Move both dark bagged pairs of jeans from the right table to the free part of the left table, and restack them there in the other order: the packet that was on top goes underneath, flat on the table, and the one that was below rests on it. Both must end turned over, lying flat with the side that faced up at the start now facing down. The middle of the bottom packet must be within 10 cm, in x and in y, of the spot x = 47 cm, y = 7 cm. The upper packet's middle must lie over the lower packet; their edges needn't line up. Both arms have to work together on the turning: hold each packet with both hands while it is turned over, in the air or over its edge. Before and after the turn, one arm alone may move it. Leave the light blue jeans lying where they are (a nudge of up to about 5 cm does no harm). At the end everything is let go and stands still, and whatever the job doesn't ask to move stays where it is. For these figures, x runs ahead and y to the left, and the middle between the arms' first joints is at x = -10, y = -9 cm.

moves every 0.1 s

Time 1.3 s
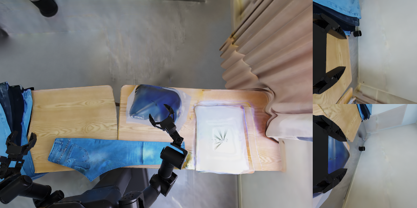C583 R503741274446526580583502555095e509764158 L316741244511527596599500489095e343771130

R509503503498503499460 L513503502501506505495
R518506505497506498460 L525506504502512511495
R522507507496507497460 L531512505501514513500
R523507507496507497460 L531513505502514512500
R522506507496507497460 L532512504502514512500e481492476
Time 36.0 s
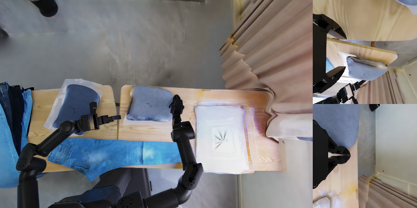C583 R540793298507561579600499492000e542716175 L441789259570570514568428513094e340729195

R470502506500493501500 L500511497
R471503506499493501500 L500506497
R467502508499492500500 L500503498
R472502507500494500500 L500503498
R474502506500494500500 L500503498
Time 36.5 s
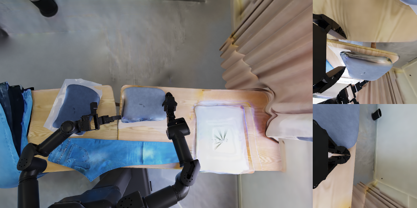C583 R527793302498561579600500503000e540720178 L441790259570570513569428514094e341729195

R473503506499493500500 L500503497
R471503506499493501500 L500502498
R484502503500496500500
R487502502500497500500e496508501
R486503502499497500500e495508502
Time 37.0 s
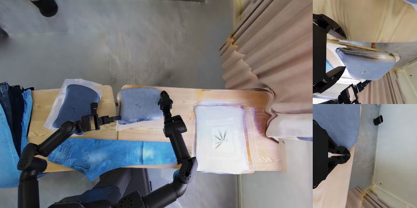C583 R517793305491561578599500512000e537722181 L442791258570570513569429513094e341729194

R484503502499497501500
R488502502
R489502501500497500500
R491502501
R491503501
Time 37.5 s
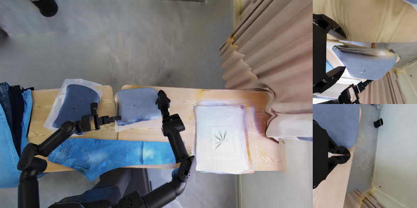C583 R513793306488561578599500515000e536724182 L441791258570570513569429514094e341729194

R490503501499498500500
R491502500
R494502500
R496502499
R497502499
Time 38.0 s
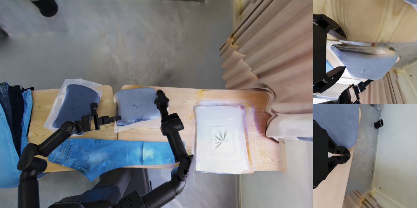C583 R511793307487562578599500516000e535725183 L441791258570570513569429514094e341730194

R498502499
R498502499
R498502499
R498502499
R498502499
R498502499
R498501499
R499501499
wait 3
L511503500
L521507500
L517504499
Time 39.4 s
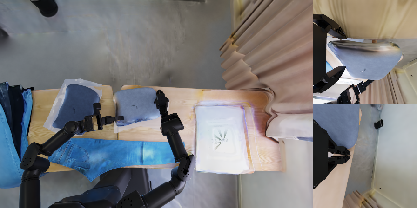C583 R511794307487562578599500516000e535725183 L445792258570570513569429513094e344730195

R496501499 L508502501
R493501498 L506502504
R493501498 L507495501505501500500
R496501498 L503488499510502501500
R496501499 L503486499513498499500
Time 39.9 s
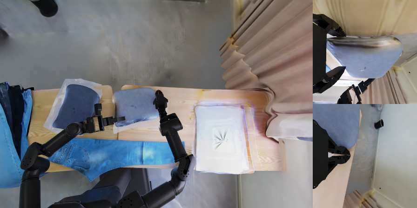C583 R509794306487562578599500516000e535725183 L447792259569570519570429507094e343731194

R497500499 L504488500515494498500
R497500499 L505489498514492496500
R497500499 L506488499514490495500
R496500499 L505489500512489493500
R496500499 L506491499510489491500
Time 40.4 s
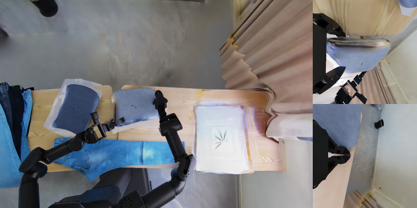C583 R508794306488562578599499516000e535725183 L447789260566558548566425501095e335740186

R495500499 L504491500507489489500
R494500499 L504490500505490488500
R494500499 L504489502504493490500
R493500499 L504488503503494488500
R492500499 L503486505503492485500
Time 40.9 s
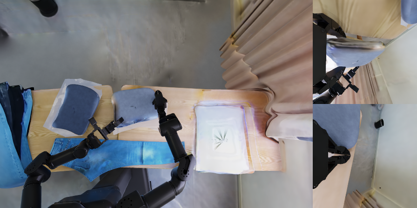C583 R508794306488562578599499516000e535725183 L447786261566542563550413505095e335749178

R493500499 L503490502502495489500e505516485
R495500499 L504494500501499496500e504509492
R496500499 L503492502
R497500500 L503492503
R498500500 L503493502
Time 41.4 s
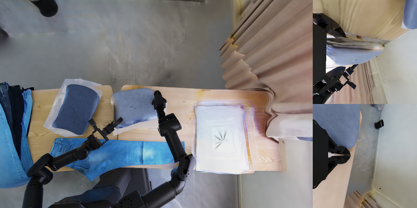C583 R507794306488562578599499516000e535725183 L447786261566538565545411506095e336752175

R498500500 L503493501
R498500500 L502494501
L502496501
L501498501
hold
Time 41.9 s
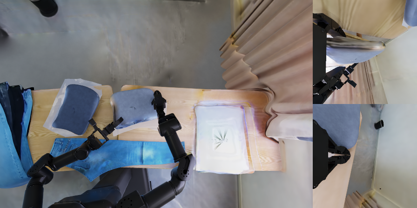C583 R506794306487562577599500516000e535725183 L448785261567537565544410505095e337753175

hold
hold
L496497501500498491500
L493495501500496483500
L490501500498495482460
L490503500497496483460
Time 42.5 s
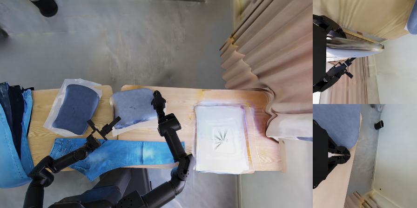C583 R505794306487562577599500517000e536725182 L446781262571520568522403506086e336756170

R508492497502503507500 L493504500497497488460
R514484494504507514500 L497505499497498494460
R521478494504508516500 L500503498498499497460
R522476495504508516500 L500502499499500499460
R523476496504508515500 L499502499500500500460
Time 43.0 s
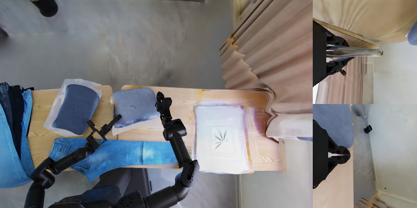C583 R511787302479554582596527507000e540721176 L445782262571516569514401509038e336758167

R521478494504508516500 L499501500500500500462
R520478495504507516500 L497486499501500497463
R518479495503505514500 L495471499502500495463
R514484497502504509500 L496471500503500495490e496502493
R509481494502502510500 L493468498503501495490e493502492
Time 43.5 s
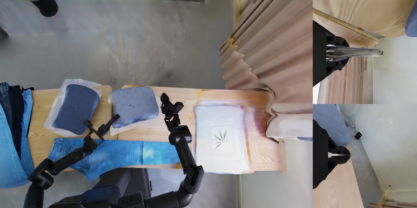C583 R516779298473544586585552500000e545713170 L443773262572511569509401507038e333757166

R505476490502501516500 L488465495503501495490
R499472485502498516500 L478460492503504495490
R489472480501494515500 L471462488502507496490
R482476480500491512500 L467470488503507498490
R480481481500491509500 L469473489503507498490
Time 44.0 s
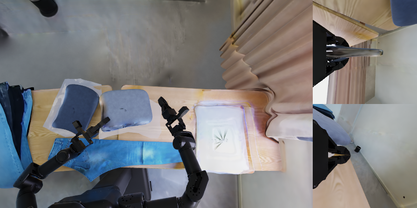C583 R510766289454532583566575508000e547701167 L431759256578505562503400504038e319751161

R480485483500492507500 L474479489502507499490
R479485483499491506540 L473480489502507499490e477485489
R478484482499490507540 L472479489501507499490e478484488
R479482483499491507540 L472481489501506499490
R478482484499491506540 L472481489501507499490
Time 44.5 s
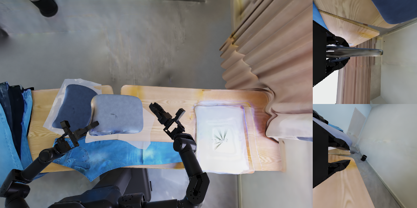C583 R497760279436526572552584516042e548694166 L417751249586504551503400503038e307742156

R476481484499490506540 L471479489501508498490
R478482485498490506540 L471481492502506499490
R478480485498490506532e498489503 L470482492501506499490
R478479486499490506520e498490503 L470481489501507499490
R478484485498491505509 L471481491501506499490
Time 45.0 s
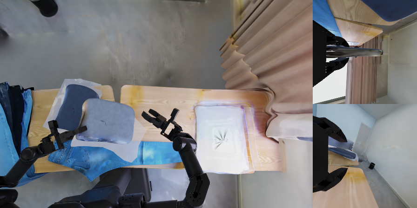C583 R483752269420520557537591520093e547690167 L403743243592502538502400501038e299732152

R478484485497491506500 L470481492501506499490
R477482484497490506500 L469480490501507499490
R480482487498490505500 L470480492501506499490e494490496
R479482488497490505500 L471480492500506498490e496492498
R478481487497490505500 L470481491500506498490
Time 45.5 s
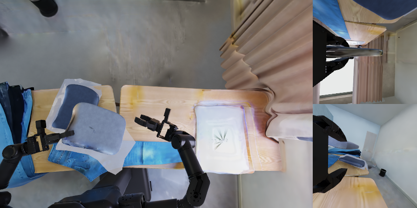C583 R470745259409513539521596517094e547694168 L389735236597501525501400501038e295726151

R480481488497491505500 L470482492500505499490
R480482488497491504500 L470478492501505498490
R479481488497490505500 L469479490501507498490
R480481489497491505500 L471480491500506498490
R480481489496491504500 L483485498500502498490
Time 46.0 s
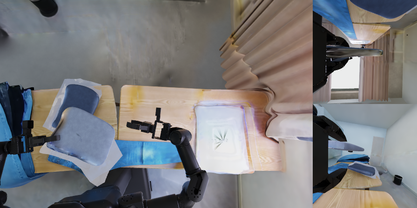C583 R458738250402507520509599510094e546707170 L375727231599500515500400500038e294721153

R480481488496490504500 L495494501
R482483490497492504500 L499497501
R491491497499496501500 L499497501
R493493497499496500500 L499497501
R492493496498496501500 L500496500
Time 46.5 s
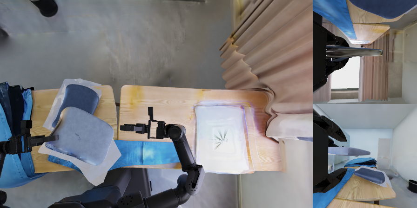C583 R450732244400503506503600504094e543716174 L374727231599500515500400500038e294721153

R492493496498496501500 L500496500
R494495498498497500500
R495496499499498500500
R497497500500499500500 Le498494501
R497497500500499500500 Le498493501
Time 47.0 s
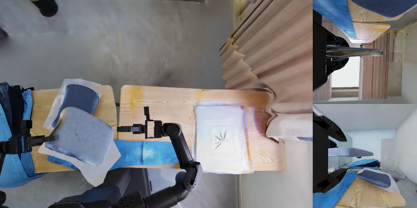C583 R447730241400500500500600501094e541718177 L374726231599499515499400500038e294720153

R497497500499498500500
R497497499
R498497501500499499500
R500499502
R501500503
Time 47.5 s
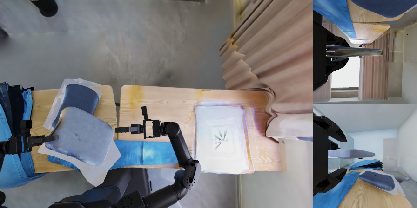C583 R445729240400500497500600499094e540719179 L374726231599499515499400500038e293719153

R502500503
R502500503
R502500504
R502500504
R502500503
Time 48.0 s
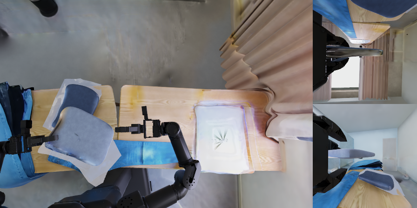C583 R445729240400500497500600500094e540719179 L374726231599499515499400500037e293719153

R501501502
R501501501
hold
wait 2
R487499499500497501500
R476499498500494501500
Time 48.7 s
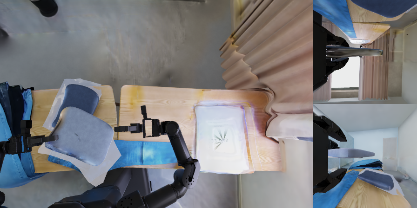C583 R444729241400501497501600500094e539720180 L374726231599499515499400500037e293719153

R477499497500494501500
R482498499500495500500
R483499498500495500500
R484499498500495501500
R488500498499496500500
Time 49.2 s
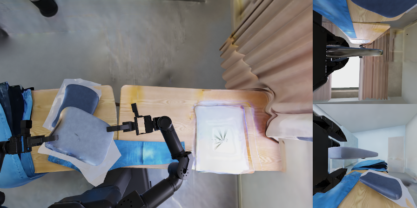C583 R433729240401500487500600500094e532725188 L374726231599499515499400500037e293719153

R490499499e495497508
R492500498500498500500
R495500498
R497497499500499501460
R499495499500499500460
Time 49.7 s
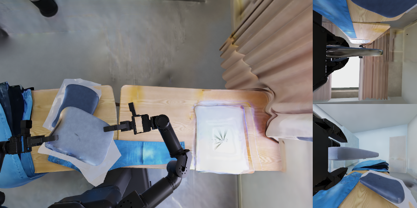C583 R431728240401500485500600500081e531724190 L374726231599499515499400500037e293719153

R499496499500499500460 Le498494501
R500496499500500500460 Le498493501
R500496499499500500460e504491500
R500497498500500500460e503492501
R499497498500499501463 L500503499
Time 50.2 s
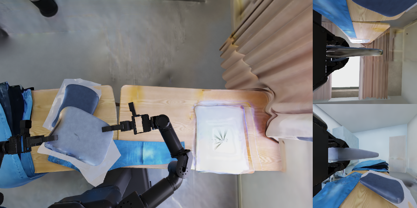C583 R431727240401501485501600500036e532722190 L374725231599498515498400500037e293717153

R499498498500499501464 L500504499
R498498498500499501465 L500503499
R498497498508499502490 L500502500508500502490
R499496498516499504490 L500502500516500503490
R499494498524499505490 L501498500524500503490
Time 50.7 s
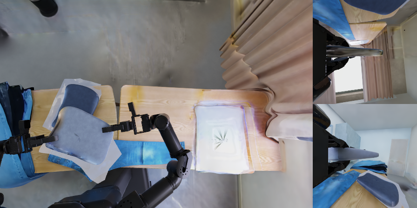C583 R431728241401502485499599516036e531725189 L374727231599499515502401484037e293718151

R499495498530500506490 L501498500530500504490
R499494497536499508490e502517485 L501497499537500505490
R499494496540499508490e505515481 L501497498540500506490
R499494495544499508490 L501497497543501507490
R499497495545499508490 L501500497545501507490
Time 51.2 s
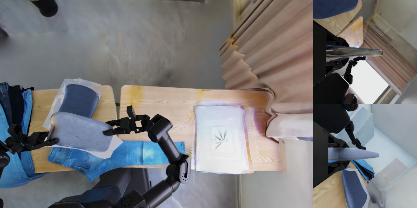C583 R431727242401501485489562578036e531734181 L374726232599500514511438422036e291721143

R499499495546499508490 L501501497546501507490
R499499495545499508490 L501501497545500507490
R499500495545499508490 L501501497545500506490e508525492
R499500496545499508490e479532489 L501501498545500506490e513534497
R498500497544499508490e472534494 L500502498545500506490
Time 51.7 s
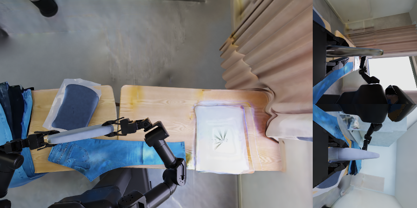C583 R431726241401502485485479597036e526745174 L374726232599502514514521403036e295730140

R498499498545499509490 L500500499545500506490
R499499499545499509490 L500500500545500506490
R499499500545500509490 L500500501546500506490
R498498502543500508490 L500499502544500506490e532533524
R498498502541500508490 L500498502542500506490e533529528
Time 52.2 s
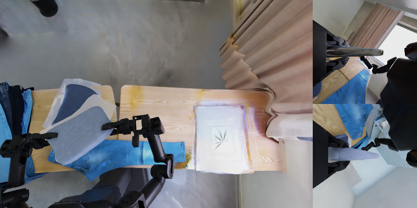C583 R431726240401501484492413549036e509756178 L374726231599502515506587451036e307746148

R498497502537500507490 L500498502538500505490
R498498502533500507490 L499498503534499504490
R499497502526500506490 L500497503527499503490
R498497502520500504490 L499497503520500502490
R498497502510500502490 L500497502511500501490
